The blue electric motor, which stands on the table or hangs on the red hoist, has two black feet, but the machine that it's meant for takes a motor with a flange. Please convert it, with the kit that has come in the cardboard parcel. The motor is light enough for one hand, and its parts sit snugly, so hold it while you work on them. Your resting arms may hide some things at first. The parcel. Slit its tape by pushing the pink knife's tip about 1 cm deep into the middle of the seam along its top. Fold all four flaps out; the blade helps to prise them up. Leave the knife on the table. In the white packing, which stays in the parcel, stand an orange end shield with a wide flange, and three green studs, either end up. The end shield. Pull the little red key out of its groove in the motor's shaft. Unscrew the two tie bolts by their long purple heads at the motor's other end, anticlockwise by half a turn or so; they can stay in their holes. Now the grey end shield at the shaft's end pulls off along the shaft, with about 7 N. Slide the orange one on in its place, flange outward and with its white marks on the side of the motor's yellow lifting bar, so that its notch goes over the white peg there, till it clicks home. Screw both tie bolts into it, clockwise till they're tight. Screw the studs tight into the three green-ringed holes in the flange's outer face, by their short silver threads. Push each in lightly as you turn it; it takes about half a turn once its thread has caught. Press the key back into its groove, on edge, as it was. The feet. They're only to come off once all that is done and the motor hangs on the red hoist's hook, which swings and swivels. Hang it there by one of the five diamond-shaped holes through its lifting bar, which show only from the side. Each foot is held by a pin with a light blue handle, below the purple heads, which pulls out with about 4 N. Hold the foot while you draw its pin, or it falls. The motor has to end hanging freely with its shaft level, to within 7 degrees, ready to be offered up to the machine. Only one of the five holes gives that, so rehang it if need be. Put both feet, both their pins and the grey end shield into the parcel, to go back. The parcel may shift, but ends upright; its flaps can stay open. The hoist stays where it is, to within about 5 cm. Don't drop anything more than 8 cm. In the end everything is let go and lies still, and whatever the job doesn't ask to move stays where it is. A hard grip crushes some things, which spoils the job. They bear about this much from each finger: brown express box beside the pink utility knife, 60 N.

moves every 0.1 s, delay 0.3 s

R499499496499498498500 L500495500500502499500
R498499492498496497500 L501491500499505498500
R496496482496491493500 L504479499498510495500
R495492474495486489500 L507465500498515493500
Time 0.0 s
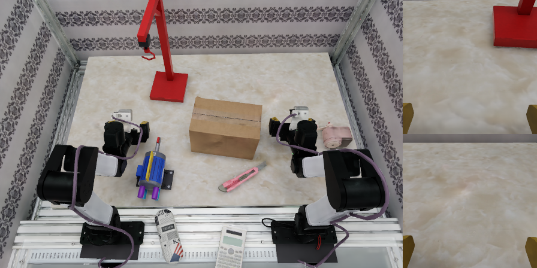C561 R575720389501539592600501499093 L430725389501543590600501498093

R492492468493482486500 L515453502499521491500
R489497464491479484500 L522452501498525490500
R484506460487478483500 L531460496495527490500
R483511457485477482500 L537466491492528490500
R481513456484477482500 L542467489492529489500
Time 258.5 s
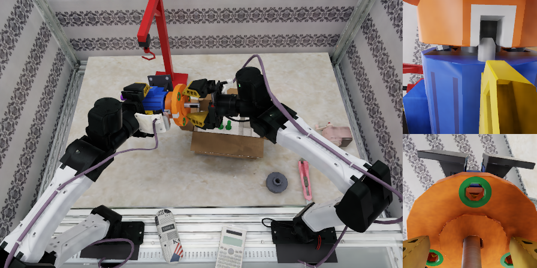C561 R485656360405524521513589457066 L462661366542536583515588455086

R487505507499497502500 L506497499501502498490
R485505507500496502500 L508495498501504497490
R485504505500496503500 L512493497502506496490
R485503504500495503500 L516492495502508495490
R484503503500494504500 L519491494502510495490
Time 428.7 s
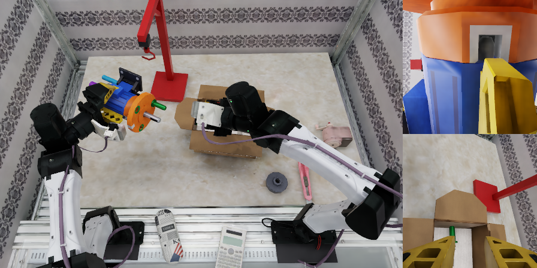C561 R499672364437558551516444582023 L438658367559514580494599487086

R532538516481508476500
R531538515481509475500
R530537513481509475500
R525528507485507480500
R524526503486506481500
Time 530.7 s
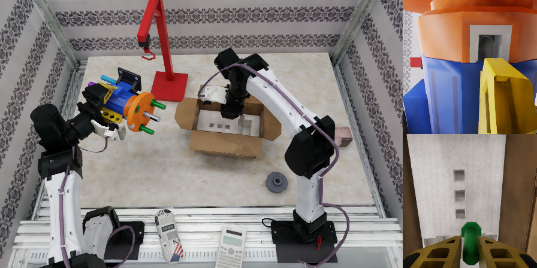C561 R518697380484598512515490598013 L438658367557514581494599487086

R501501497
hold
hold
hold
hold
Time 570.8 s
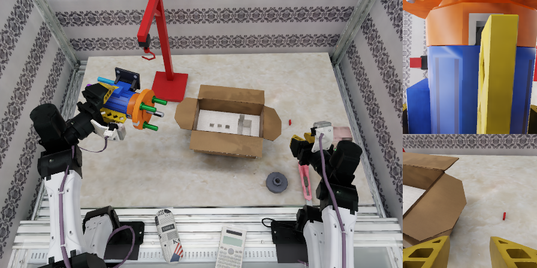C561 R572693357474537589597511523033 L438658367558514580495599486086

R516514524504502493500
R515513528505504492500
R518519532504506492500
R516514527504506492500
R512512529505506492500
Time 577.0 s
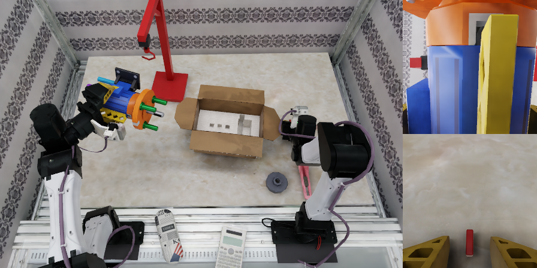C561 R582738396504554584600500495033 L438658367558514580495599486086

R500497502
R500497502
R500497502
R499498501
R498500500
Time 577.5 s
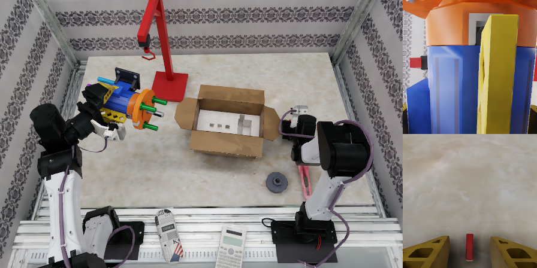C561 R582737397504553585600500495033 L438658367558514580495599486086

hold
hold
hold
hold
hold
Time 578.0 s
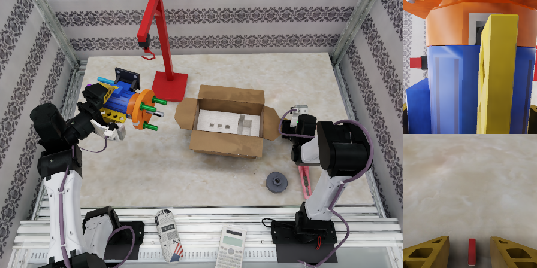C561 R582736398503551586600500496033 L438658367558514580495599486086

R501501499
hold
R502500499
R502500500500501500500
R502500500
R502500500
R502500500
R502500500
R502500500
R502500500
R502500500
R502500500
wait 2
R502500500
R502499500
R502499500
hold
R501499500501500500468
R501499500500500500468
R500499500500500500487
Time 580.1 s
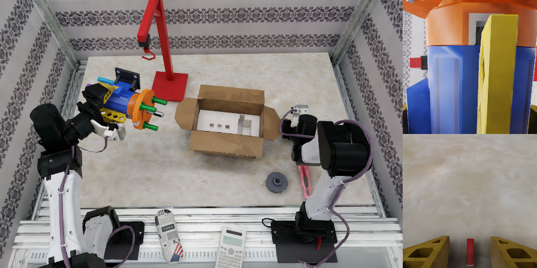C561 R582736398503551586600501496033 L438658367558514580495599486086

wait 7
R500495500
R500491500
R502475498501498497497
R505460496502496494497
R508443493504492489497
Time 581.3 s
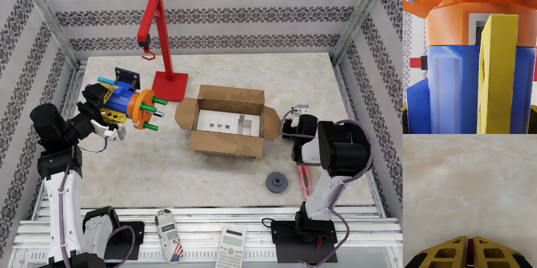C561 R582736398504551586600501495005 L438658367558514580495599486086

R509438488503487485496
R500441482501484482496
R491445478500481480496
R477450474499480479496
R471455471499480479497
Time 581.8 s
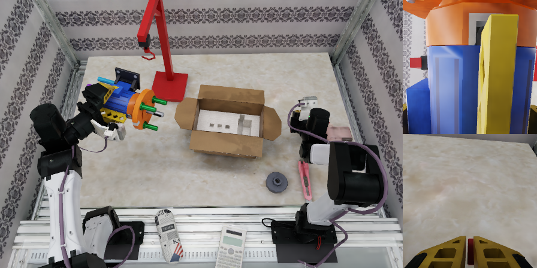C561 R586717396504543590600490500005 L438658367558514580495599486086

R461459468500481479496
R451462467500481479496
R451470469500483482496
R460476473500488484496
R469482476500493485496
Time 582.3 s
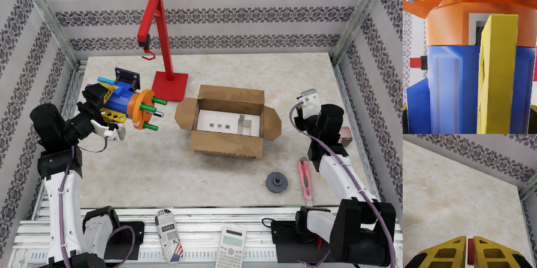C561 R578693386495536593592465518005 L438658367558514580495599486086

R480488482500497488496
R480485483502498489496
R479482483503498490496
R471477480505496489496
R480478485505498491496
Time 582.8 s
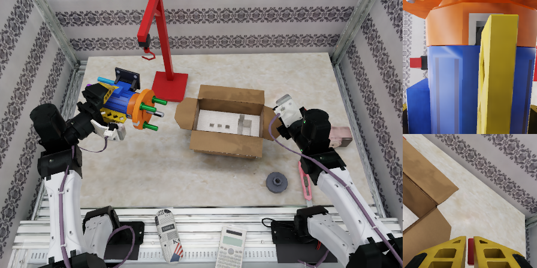C561 R561685377483535592580451534005 L438658367558514580495599486086

R481479485505499492496
R479480485505500491496
R470478481506498491496
R480480486506499493496
R483481488506501492496
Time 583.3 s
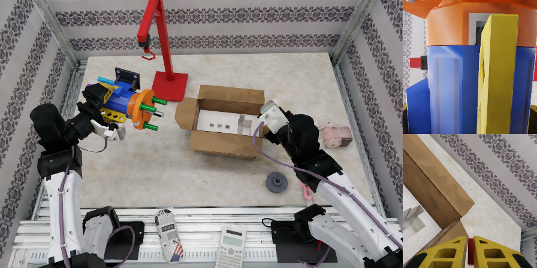C561 R549680371479534592571440538005 L438658367558514580495599486086

R480483487506501491496
R469481484506499491496
R478485488505500493496
R481486490505502492496
R478485489506501492496
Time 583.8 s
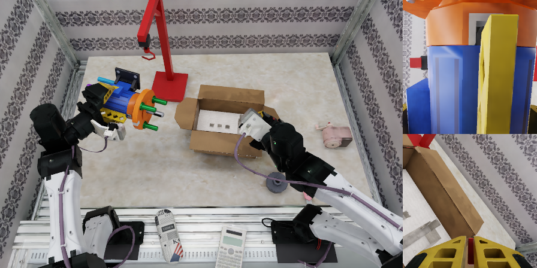C561 R535675364473530592561432540005 L438658367558514580495599486086

R467483485507499491496
R476486489506500493496
R478484491507501494496
R475481491508500495496
R464478487509498495496
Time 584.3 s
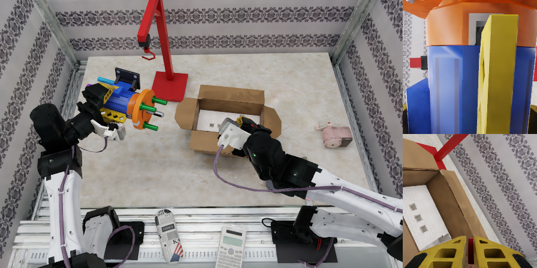C561 R521672358469528591551424541005 L438658367558514580495599486086

R472480490508499497496
R472480490509499497496
R471479490509499497496
R461477487510497496496
R470480490508498498496
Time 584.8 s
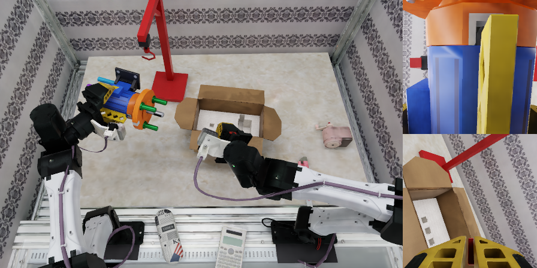C561 R509671353466526590540417539005 L438658367558514580495599486086

R470480490509498497496
R468480490509497496496
R459479487510496495496
R469482490509497497496
R469482491510496496496
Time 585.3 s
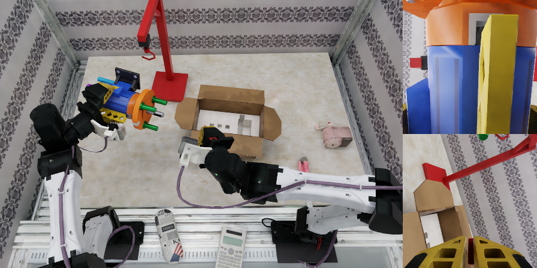C561 R496668349462522590530411535005 L438658367558514580495599486086

R470481492510496496496
R465480491511495495496
R471483491509496497496
R476484493509496497496
R480485495508496497496
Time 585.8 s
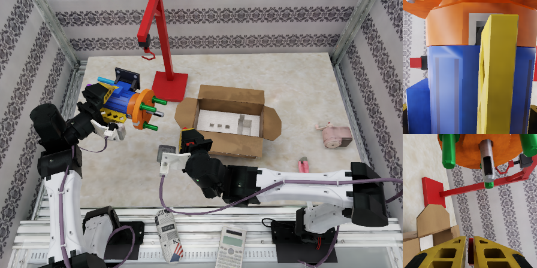C561 R483665345457517588519406528005 L438658367558514580495599486086

R480484496508496497496
R481486495507495498496
R481487494506495499496
R482489494505495499496
R482489494505494499496
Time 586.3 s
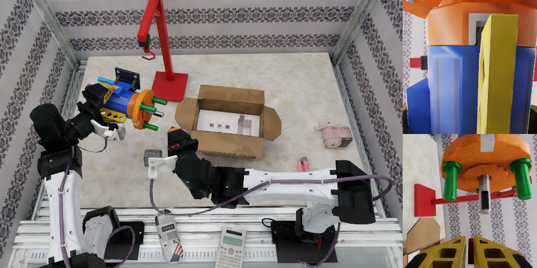C561 R475662345454513588511403520005 L438658367558514580495599486086

R482489494505494499496
R483489494504494499496
R485490495503495500496
R488491495502496501496
R491493495501497502496
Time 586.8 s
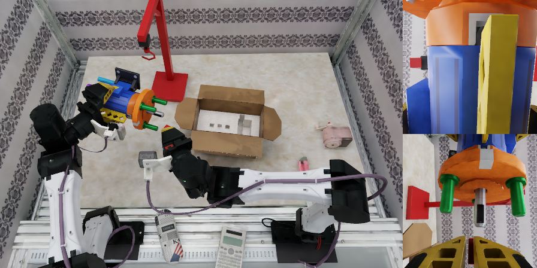C561 R472661345452510587505401514005 L438658367558514580495599486086

R491494496501497503496
R492494496501497503496
R492494496501497503496
R493495496
R495496497
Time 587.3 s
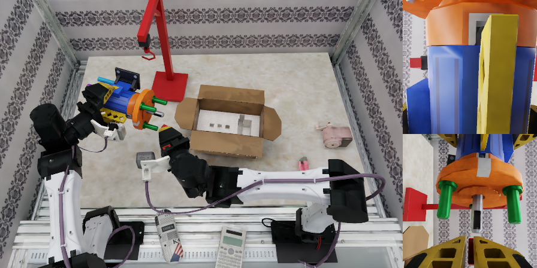C561 R471660344450509586503401513005 L438658367558514580495599486086

R497497497
R498498498
hold
hold
hold
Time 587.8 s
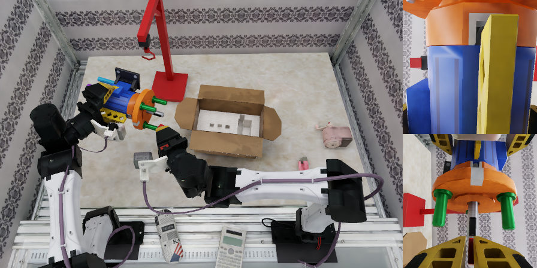C561 R469659344448508585505401512005 L438658367558514580495599486086

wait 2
R498501503500498500496
R496501506500495501496
R493501511500491502496
R491501514500489503496
R493503518500489503496
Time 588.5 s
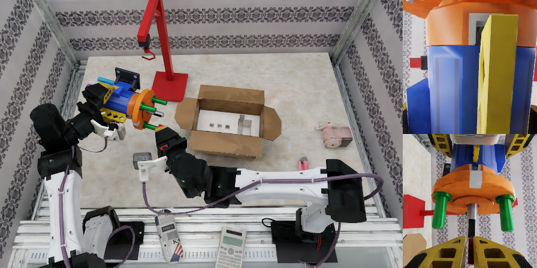C561 R468659343446507584506401512005 L438658367558514580495599486086

R496505513499492501496
R496508509499493500496
R496511508499494499496
R498511512499495500496
R499510514500496500496
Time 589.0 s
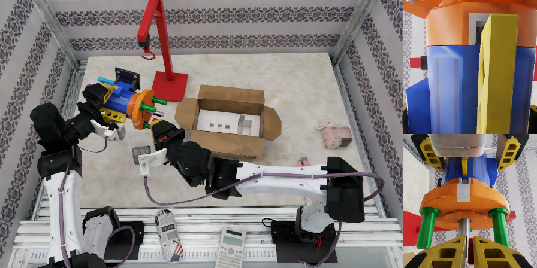C561 R465656347436505577509401513005 L438658367558514580495599486086

R501510513
R501510511
R503511509
R504511508
R505510508
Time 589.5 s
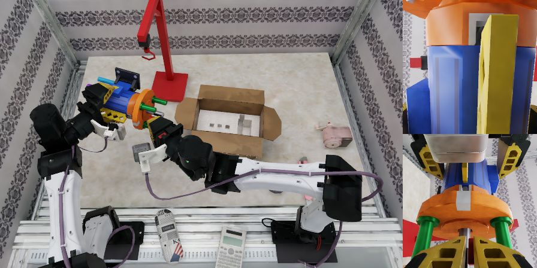C561 R463657349431504573509401514005 L438658367558514580495599486086

R505510508
R505510508
R505511507
R503509504
R501505501
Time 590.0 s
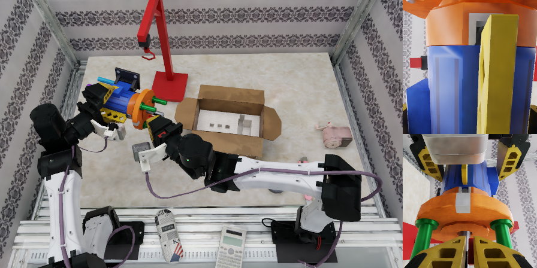C561 R462657349431503572510401514005 L438658367558514580495599486086

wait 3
R501501501 L499500501
R502501503
R503500506500501500496
R505499508500502500496 L498500501
R504499506 L498500501
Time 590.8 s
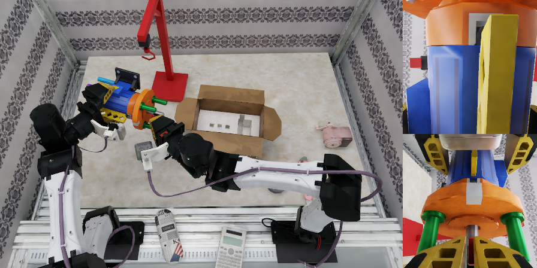C561 R463659351432505573508401514005 L438658367558514580495599486086

R505499509500503500496
R507499511500504500496
R508499512500504500496
R509499514500505500496
R511499516500506500496
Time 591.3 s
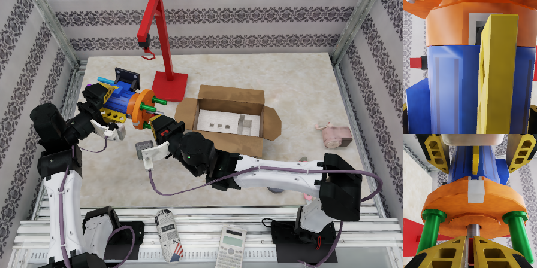C561 R463660352431505572508401514005 L438658367558514580495599486086

R511499516500507500496
R511499516500507500496
R511499515500507500496 L501498499
R511499515500507500496 L501498499
R512499515500508500496 L501498499
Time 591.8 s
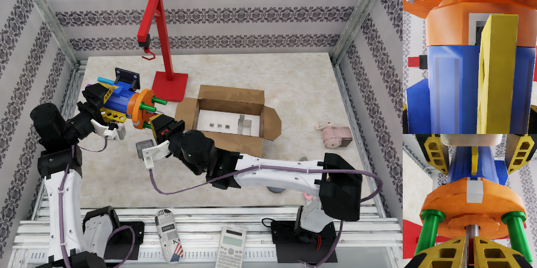C561 R463660352430505571508401514005 L438658367558515580495599486086

R512499515500508500496 L501498499
R511499515500508500496 L501498499
R511499514500507500496 L501498499
R509499511500507500496 L501498499
R509499511500507500496 L502498498
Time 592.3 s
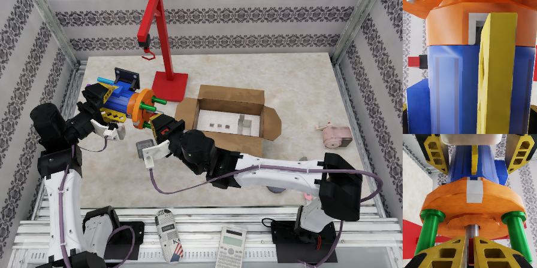C561 R463660353430505571508401514005 L438658367558515580495599486086

R509499511500507500496 L501498499
R507499507500506500496 L501498499
R505499504500505500496 L501498499
R504499501500504500496 L501498499
R503499498500503500496 L501498499501500500490
R501499496 L500498499
R501499495 L500498499
R499499493500502500496 L499498499
R498499490 L499498499
R497499490 L499498499
R497499491
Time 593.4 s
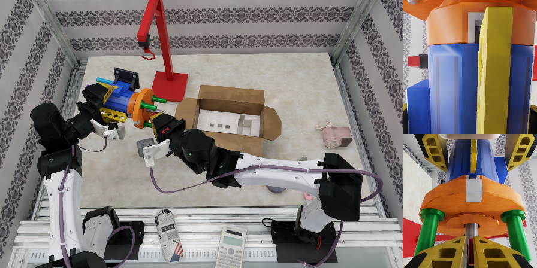C561 R464660353430505572508401514005 L437658367558515580495599486086

R497499492
R497499492
R497499492
R497499493
R497499494
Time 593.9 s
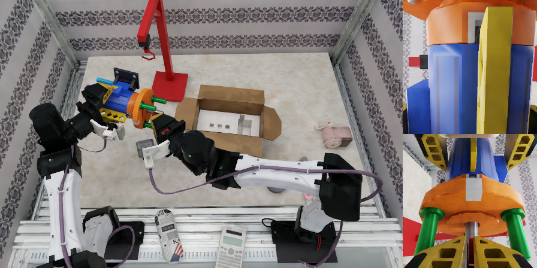C561 R464659353431505573508401514005 L437658367558514580495599486086

R496499494
R495500493499496500496
R495500495499496500496
R496499496499497500496
R496499496499497500496
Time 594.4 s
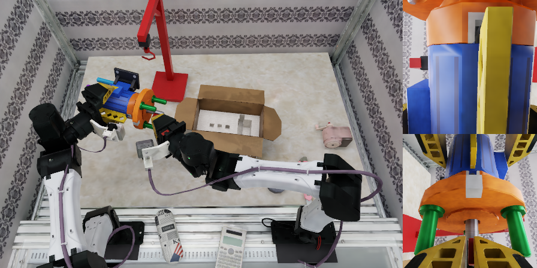C561 R464659352434504575509401514005 L438658367559514579495599486086

R496499496499497500496
R497500497499497500496
R497500497500497500496
R497500497
R498500497
R498500497
R498500498
R498499498
L499502501
L499502501
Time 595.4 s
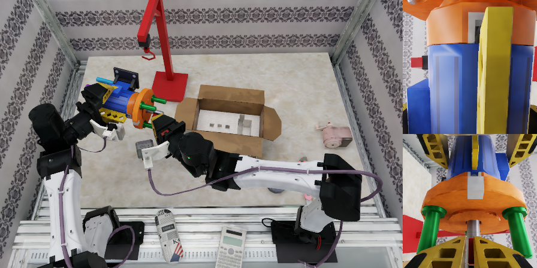C561 R464660352433505574508401514005 L438658367559514580495599487086

R501498501 L499502502
R501499501 L499502501
L499502501
L499502501
hold
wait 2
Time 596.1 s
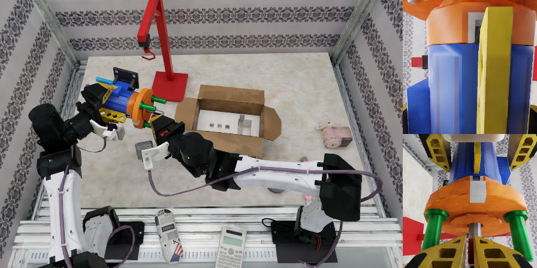C561 R463660351432505573508401514005 L437658367558514580495599487086

hold
R501498500 L500501501
R500497500 L499501501
R500496500500500502496 L499501501500499500490
R500496500
R500496500
R500496500
R500496500
R500496500
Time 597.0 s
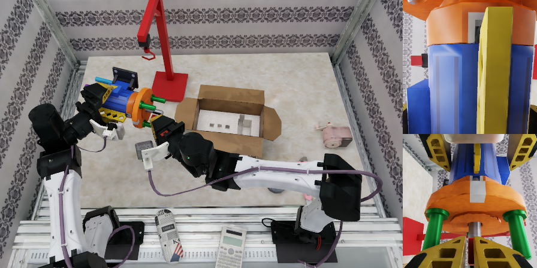C561 R463660351432505573508401514005 L437658367557514581494599487086

R500496500
R500497500
R500497500
R500497500
R500498500 L500502500
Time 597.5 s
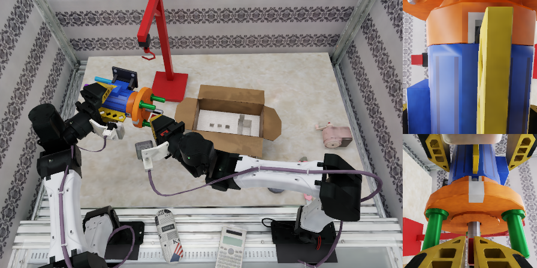C561 R463659351432505573508401514005 L437657367557514581495599487086

R500498500 L500502500
L500502500
R500498500 L500502499
L500502499
L500502500
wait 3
R501500501
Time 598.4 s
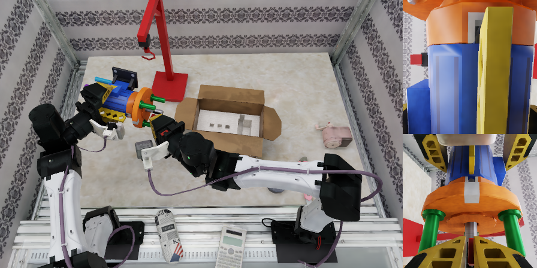C561 R463659351431504573509401514005 L437658367557514581495599487086

R502501502
R502501503500501499496
R503502503
R502501502
R502502502
R502502502
R502502502
R502502502
R502502502
R502502502
R502502502
R502502502
R502501502
R501502501
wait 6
R501502500
R500503499
R501503500
R501504500500500498496
R500504499
R501504500
R501504500
R500504500
R500504500
R501504500
R501503500
R500503499
R500502500
hold
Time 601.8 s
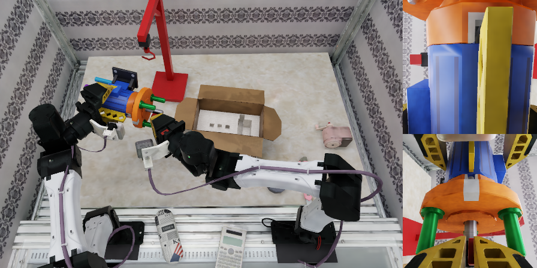C561 R464659352432505573509401514005 L437658367557514581495599487086

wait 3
R502500502
R503500505500501500496
R505500508500502500496
R506500510500503500496
R505499507
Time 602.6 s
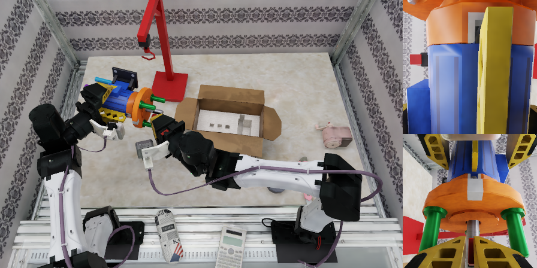C561 R464660352432505573507401514005 L437658367557514581495599487086

R506500509
R507500511500503500496
R508500512500504500496
R509500514500505500496
R510499516500505500496 L502500498
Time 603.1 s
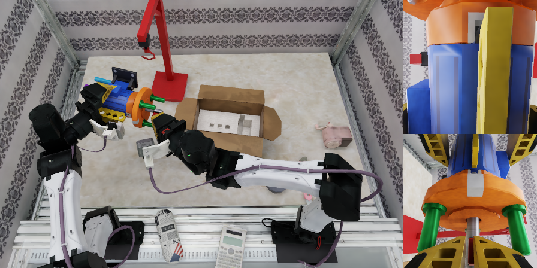C561 R464660353432506573507401514005 L437658367556514581495599487086

R510500515500505500496 L502500498
R510499515500506500496 L502500498
R510499514500506500496 L502500498
R511499514500506500496 L502500498
R511499514500506500496 L502500498
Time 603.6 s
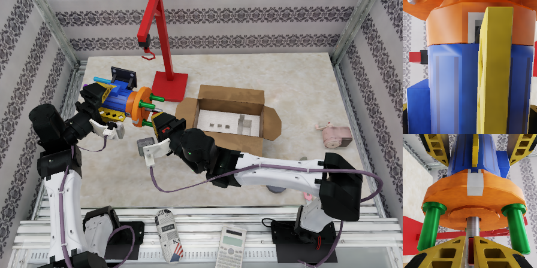C561 R464660354431506572507401515005 L436658367556514582494599487086

R511499514500507500496 L503500498
R510499514500507500496 L503499498
R510499513500507501496 L503499498
R510499513500506501496 L502499498
R509499511500506501496 L502499498
R508499510500506501496 L503499498
R507499508500505501496 L504499498
R506499506500505501496 L505499498
R506499506500505501496 L505499498500503500490
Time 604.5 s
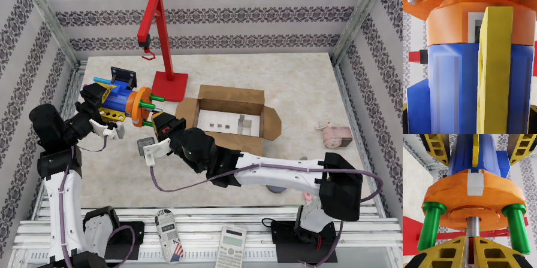C561 R464660354431506572507401515005 L436658368555514582494599487086

R506499506500505501496 L506499497500503500490
R506499506500505501496 L506499497500503500490
R506499506500505501496 L507499497500504500490
R506499506500505501496 L508499497500504500490
R506499506500505501496 L509499497500504500490
R506499506500505501496 L508499497500504500490
R505499505500504501496 L508499497500504500490
R505498505500504501496 L508499496500504500490
R505498505500504501496 L507499496500504500490
R505498505500504501496 L507499496500504499490
R505498505500504501496 L507499496500504499490
R505498505500504501496 L507499496500504500490
R505499505500504501496 L507499496500504500490
R505498505500504501496 L507499496500504499490
R505498505500504501496 L507499496500504499490
R504498504500503501496 L507499496500504500490
R504499503500503501496 L507499496500504500490
R503498502500503501496 L507499496500504499490
R503498502 L507499496500504499490
R503498501 L507499496500504500490
R502498500 L507499496500504500490
R502498499 L507499496500504499490
R501498499500502501496 L507499496500504499490
R501498499 L507499496500504500490
R501498499 L507499496500504500490
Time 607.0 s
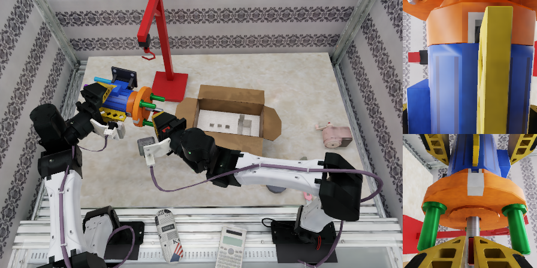C561 R464660354432506573507401515005 L436658368555514582494599487086

R501498499 L507499496500504500490
R501498499 L507499496500504499490
R501498499 L507499496500504499490
R501498499 L507499496500504500490
R501498499 L507499496500504500490
R501498499 L507499496500504499490
R501498498 L507499496500504500490
R501498498 L507499496500504500490
R500498497 L507499496500504500490
R500498496 L507499496500504500490
R499498496 L506499496500504500490
R499498495500500501496 L506499497500504500490
R498498495 L506499497500504500490
R498498494 L506499496500504500490
R498498494 L506499497500504500490
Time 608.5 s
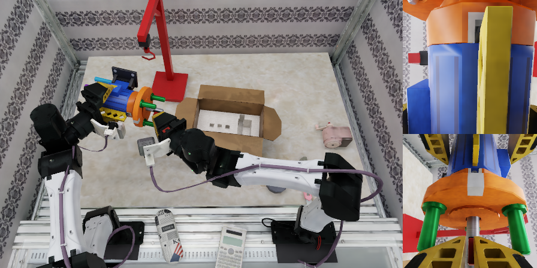C561 R465660354432506574507401515005 L437658368555514582494599487086

R498498494 L506499497500504500490
R498498494 L506499497500504500490
R498498494 L505499497500504500490
R498498494 L505499497500503500490
R498498494 L505499497500504500490
R498498495 L505499497500504500490
R498498494 L505499497500504500490
R498498494 L505499497500504500490
R497498495 L505499497500503500490
R497498495 L504499497
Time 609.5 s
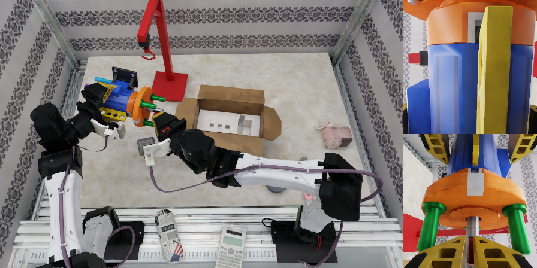C561 R465660354433506574507401514005 L437658368556514582494599487086

R497499496 L504499498
R497499496 L503499498
R496499496500497500496
R496499496500497500496
R496499496500497501496
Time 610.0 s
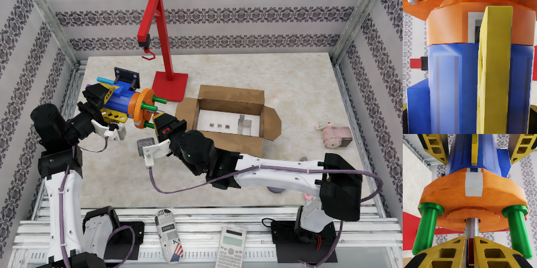C561 R465660354434506575507401514005 L438658367558514580494599488086

R496499496500497500496
R496499496
R496499496
R496499496
R496499496
R496499496
R496499496500497501496
R496499496
R497499498
R498499500500498500496 L499499500
R500499503500499500496
R501500505
R502499506
R503499508500500500496
R504499510
R504499510
R504499510
R504499509
R504499509
R504499509
R504499509
R504499509
R504499509
R504499510500501501496 L498499500
R504499510 L497499500499499499490
R505499511 L497499501
R505499512 L496499501
R505499512 L496499501
R506499513500502500496 L496499501
R506499512 L497499500
R506499512 L497499500
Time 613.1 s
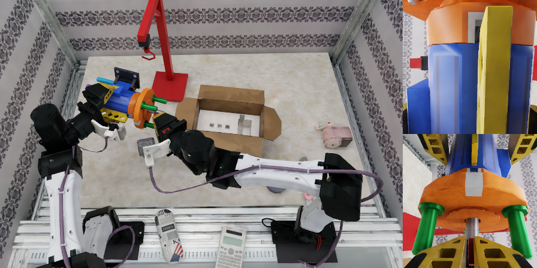C561 R465660354434506575507401514005 L438658367558514580494599487086

R506499512 L497499500
R506499512 L497499501
R506499512 L497499501
R506499512 L497499500
R506499512 L497499501
R506499512 L497499501
R505499510 L497499500
R503499507500501501496 L497499501
R502499504 L497499501
R500499501500500501496 L497499500
R498499499500499501496 L497499500
R497499496 L497499501
R497499497500499501514 L497499501
R498499497500499500509 L497499501
R498499498500499500507 L497499501
R496499496500497501500 L493498505501495501490
R495499496500496501500 L494498505501495501490
